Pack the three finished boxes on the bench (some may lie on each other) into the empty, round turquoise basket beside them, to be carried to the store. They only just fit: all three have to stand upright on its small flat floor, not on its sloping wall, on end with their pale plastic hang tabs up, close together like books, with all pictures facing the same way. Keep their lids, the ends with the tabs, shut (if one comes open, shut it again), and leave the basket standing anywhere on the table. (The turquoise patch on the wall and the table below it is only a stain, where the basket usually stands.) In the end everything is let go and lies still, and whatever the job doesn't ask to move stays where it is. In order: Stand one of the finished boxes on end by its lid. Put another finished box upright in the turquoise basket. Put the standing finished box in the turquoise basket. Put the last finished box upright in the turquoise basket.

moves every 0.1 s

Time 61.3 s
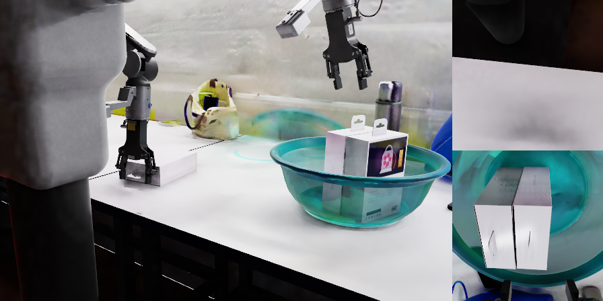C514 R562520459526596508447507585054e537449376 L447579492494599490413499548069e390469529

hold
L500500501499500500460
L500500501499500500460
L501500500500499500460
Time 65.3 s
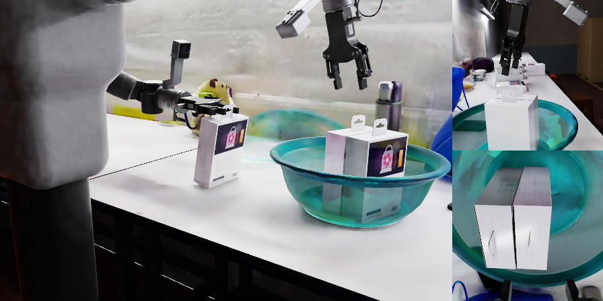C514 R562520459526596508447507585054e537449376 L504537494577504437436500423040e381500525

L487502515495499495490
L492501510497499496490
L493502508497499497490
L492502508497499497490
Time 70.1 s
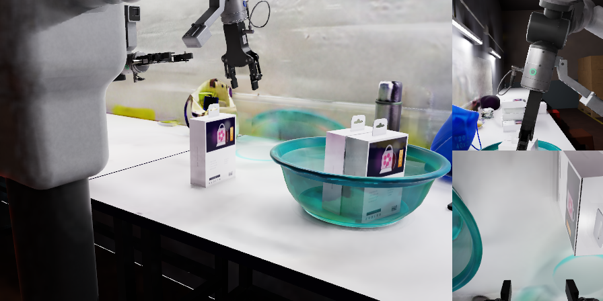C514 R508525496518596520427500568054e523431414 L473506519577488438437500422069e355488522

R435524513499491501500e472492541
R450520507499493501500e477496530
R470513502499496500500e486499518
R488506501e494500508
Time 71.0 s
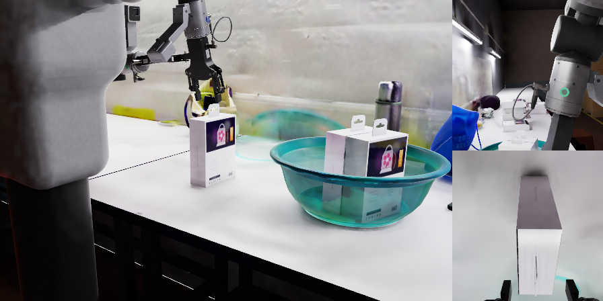C514 R491532500516597521421500562057e515429426 L473506519577488438437500422069e355488522

R501512501499500500516
R502514502500500500510
R502512502
R502511501e507511505
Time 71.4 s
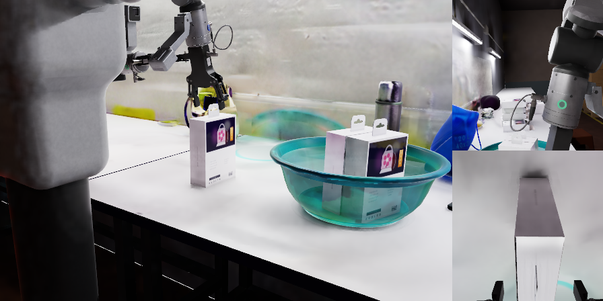C514 R491536500516596521421500562069e515431428 L473506519577488438437500422069e355488522

R502510501e507512505
R500510500
R501508501
R501507501
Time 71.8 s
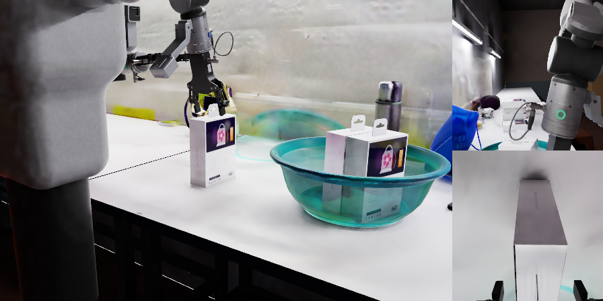C514 R492540501516597521422500562069e517434429 L473506519577488438437500422069e355488522

R502507501
R501506501e505509503
R501506501e506510502
R500505500
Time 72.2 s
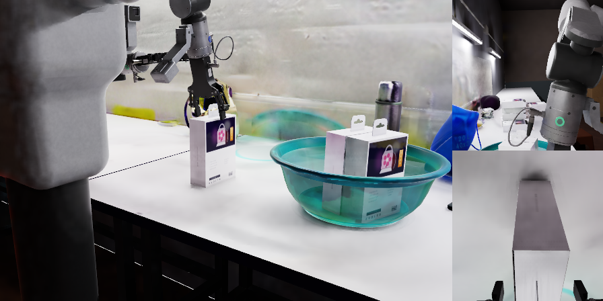C514 R492542501516597521421500562069e518437430 L473506519577488438437500422069e355488522

R501504500
R502504501
R502505501
R501505501
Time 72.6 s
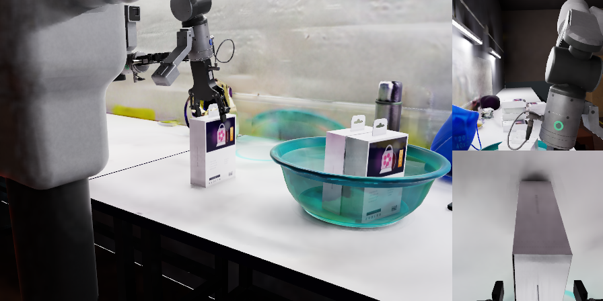C514 R492544501516597521422500562069e519438431 L473506519577488438437500422069e355488522

R501505501
R501505501e505508501
R501505500e505509501
R500504500
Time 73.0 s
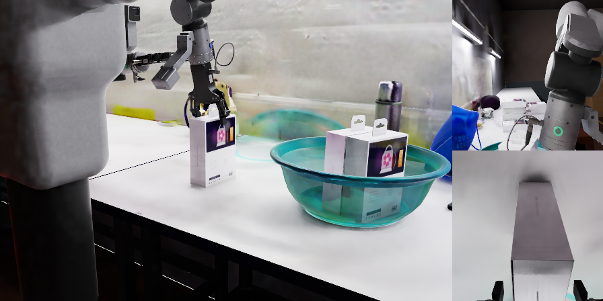C514 R492546502516597520421500562069e520440432 L473506519577488438437500422069e355488522

R501504500
R502502501
hold
hold
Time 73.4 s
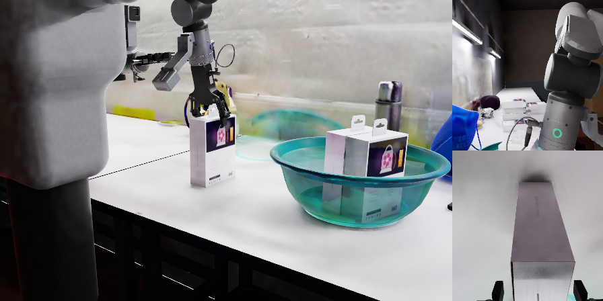C514 R492546502516597521422500562069e520440432 L473506519577488438437500422069e355488522

hold
hold
R500501500499500500460
R500500500499500500460
R500500499500501500460
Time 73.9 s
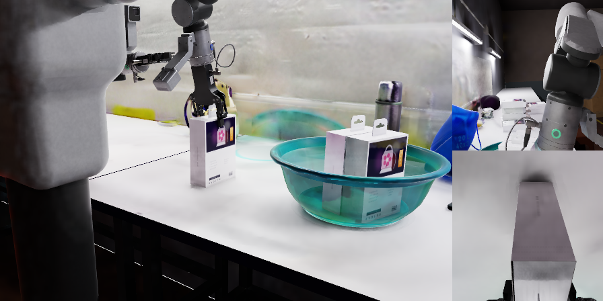C514 R493546502516597520422500562050e520441432 L473506519577488438437500422069e355488522

R500500499500500500460
R499500499500500500460
R500500500500500500460
R504483498500501500490
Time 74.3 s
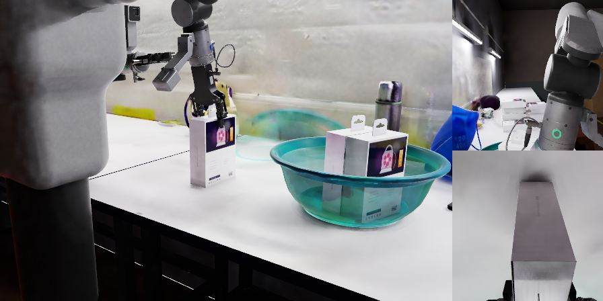C514 R493546501516597519422500562050e520440431 L473506519577488438437500422069e355488522

R509466496500502500490
R525456496501505500490
R537456491501507499490
R544457489502509499490
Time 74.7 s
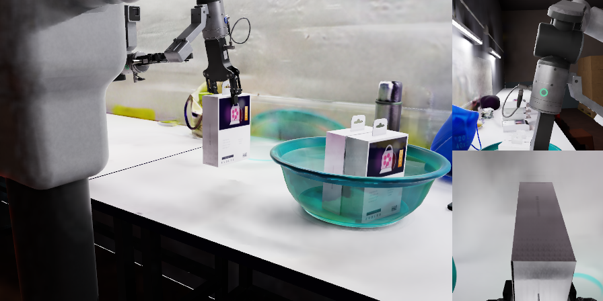C514 R503530497517597517426501568050e523434420 L473506519577488438437500422069e355488522

R544457488503508499490
R546460486503507499490e504485460
R547461485503507500490e502487461
R535473490503506499490
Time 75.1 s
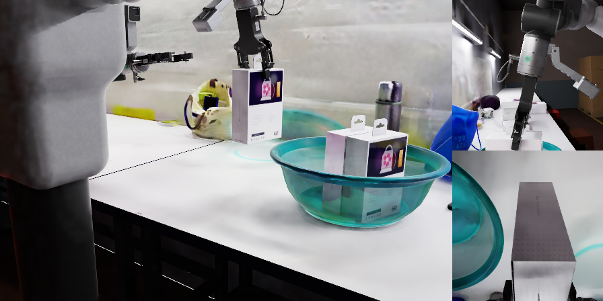C514 R520516491519597518433500574050e526429406 L473506519577488438437500422069e355488522

R521485495502504499490
R514493495
R514493495
R515492495501502499490
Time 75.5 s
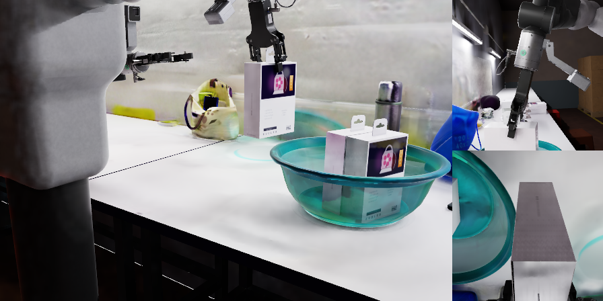C514 R526513488520596518434500575050e527429401 L473506519577488438437500422069e355488522

R515492496
R515492496502502499490
R515493495
R509495496
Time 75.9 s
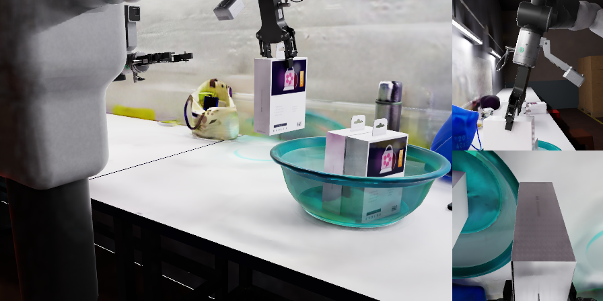C514 R531511486521596518436499577050e528430397 L473506519577488438437500422069e355488522

R510497496
R513497495500501499490
R515498494
R515497494501502499490
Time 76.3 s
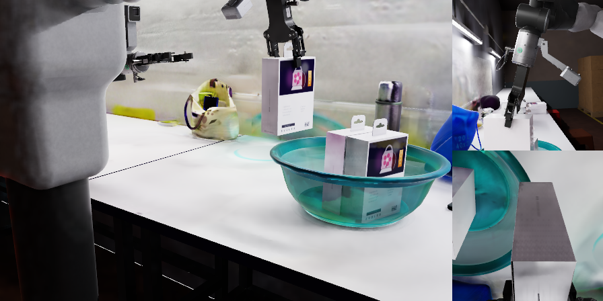C514 R535510484521596518436500577050e529431395 L473506519577488438437500422069e355488522

R515497494
R515497494500502499490
R515498494
R514498495
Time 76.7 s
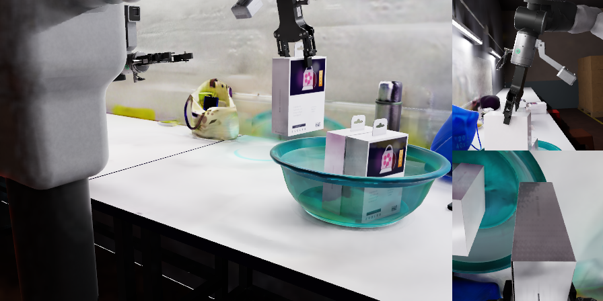C514 R541510481522596517438500578050e530432392 L473506519577488438437500422069e355488522

R510498496
R509500496501501499490
R509502496500501498490
R507503497
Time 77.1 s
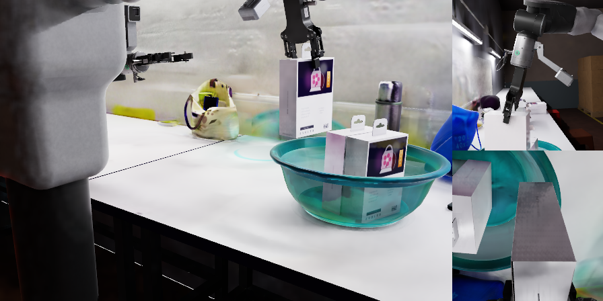C514 R544511479524596517438501579050e530433391 L473506519577488438437500422069e355488522

R507503497500501499490
R507504497
R506504498500501500490e505508498
R505503498e505508499
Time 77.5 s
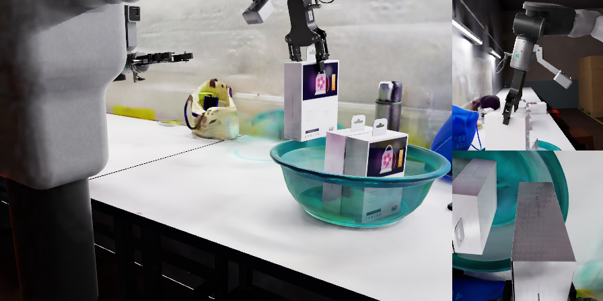C514 R546513478524596516439502579050e531435390 L473506519577488438437500422069e355488522

R504502498500501500490
R504501498
R505501499
R505502499
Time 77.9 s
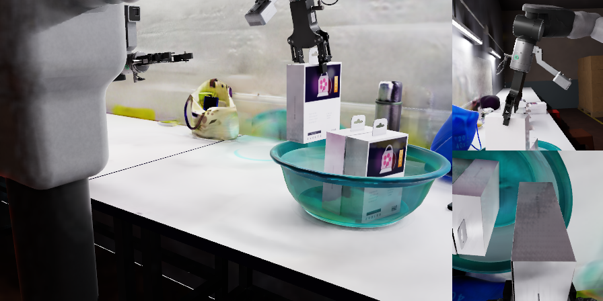C514 R547513477524596516439502580050e532436389 L473506519577488438437500422069e355488522

R505502499499501500490
R505502498
R504502498
R504502498
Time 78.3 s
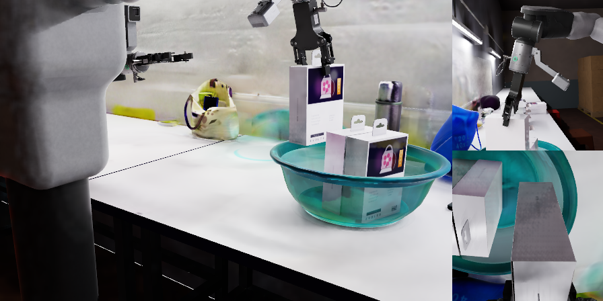C514 R549514476524596514440503580050e532436389 L473506519577488438437500422069e355488522

R504502499
R504502499500501499490
R504502499
R504501498
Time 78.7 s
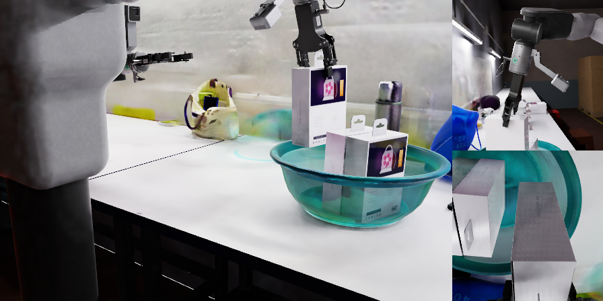C514 R550515476525596514441504580050e533437389 L473506519577488438437500422069e355488522

R502501499e503505498
Re503505499
hold
hold
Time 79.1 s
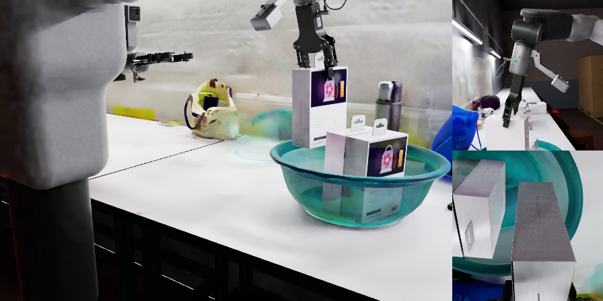C514 R550515476525596514441504580050e533438389 L473506519577488438437500422069e355488522

R502499501
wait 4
R502505499
R503511498500502501490
R503515497
R504516497499501501490
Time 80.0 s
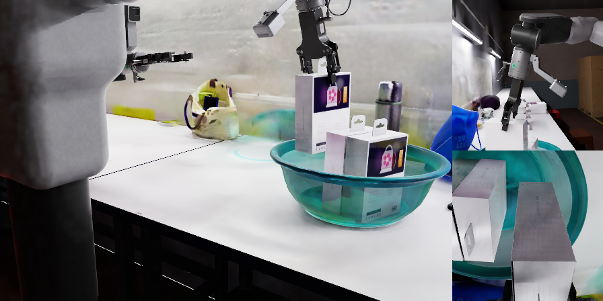C514 R552519475525596514442503581050e534440389 L473506519577488438437500422069e355488522

R503515497499502502490
R503515497
R504515497499501500490e506511501
R504515497498501500490e506512502
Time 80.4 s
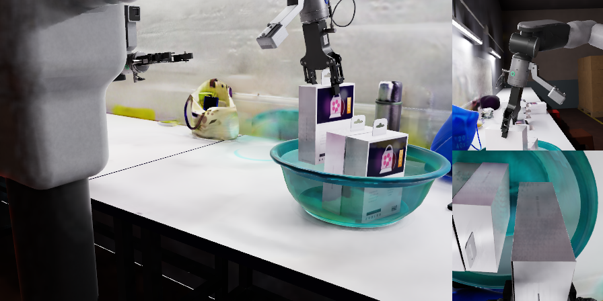C514 R554525474525596512444504583050e536442389 L473506519577488438437500422069e355488522

R502516497499501501490
R503515497499502500490
R503515497
R502515497498501500490
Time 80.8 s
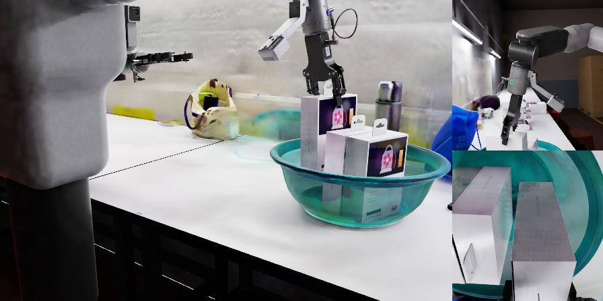C514 R555531473525596510446505584050e537445390 L473506519577488438437500422069e355488522

R502514496
R502513497
R502513496499500500490e504510499
R501512496e504511499
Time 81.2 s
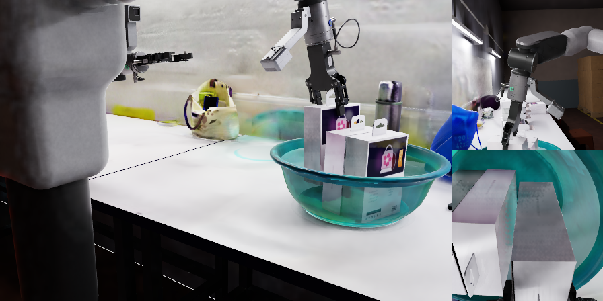C514 R557535472526596509446507584050e538448391 L473506519577488438437500422069e355488522

R499511497
R500509497499500500490
R500508498
R500508498
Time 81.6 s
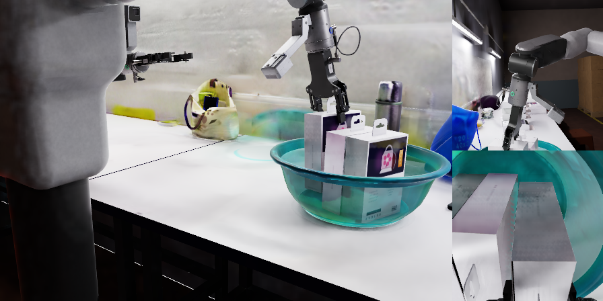C514 R557539471526596508446507584050e539449391 L473506519577488438437500422069e355488522

R500507498
R500506498499500500490
R499506498
R500505499e503507500
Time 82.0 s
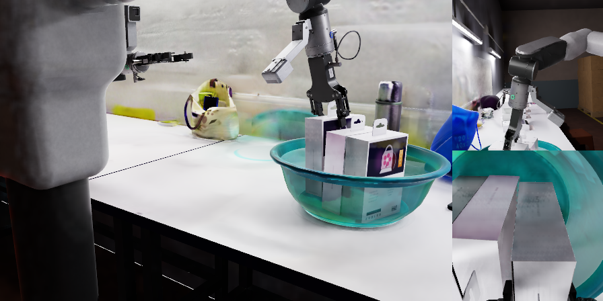C514 R558541471526596507447508584050e539450391 L473506519577488438437500422069e355488522

R500505499e503508499
R499506499
R499505499
R500504499
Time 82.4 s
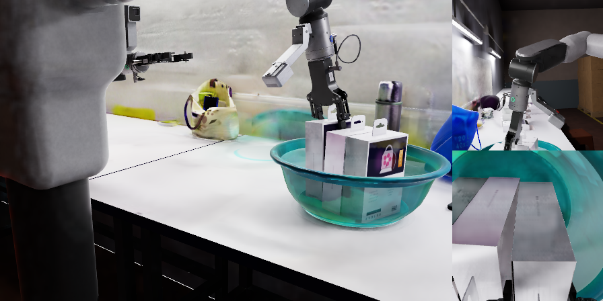C514 R558542470526596507446508584050e540452391 L473506519577488438437500422069e355488522

R500505499
R499505499
R499505499
R500505499
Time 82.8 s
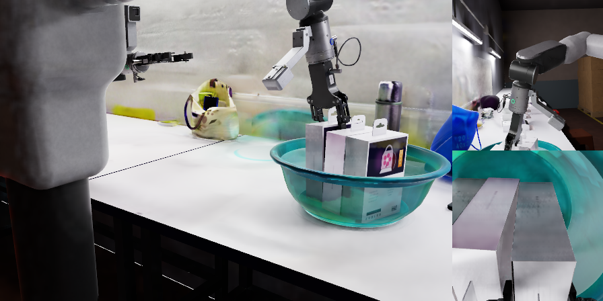C514 R558544470526596507446508584050e540453391 L473506519577488438437500422069e355488522

R500506498
R500504498
R499502499
R499502499
R499502499
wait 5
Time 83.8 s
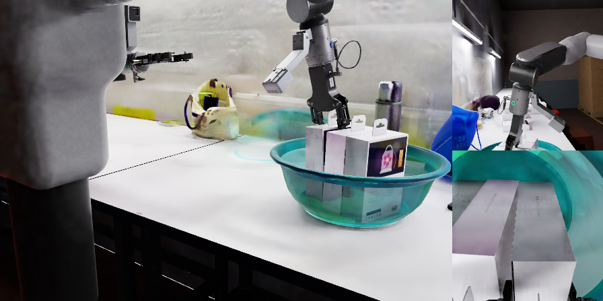C514 R558545470526596507446508584050e540453391 L473506519577488438437500422069e355488522

R500500500500500500514
R500500500500500500505
hold
hold
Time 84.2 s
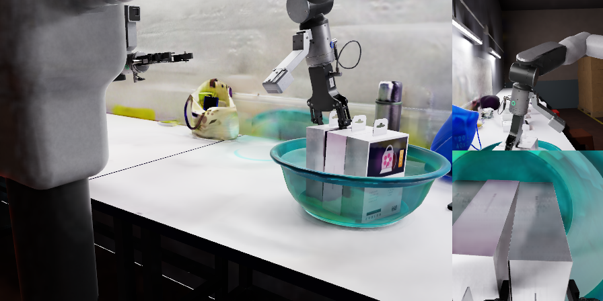C514 R558545470526596507446508584055e540453391 L473506519577488438437500422069e355488522

hold
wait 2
R499491499
R497481499
R496470500
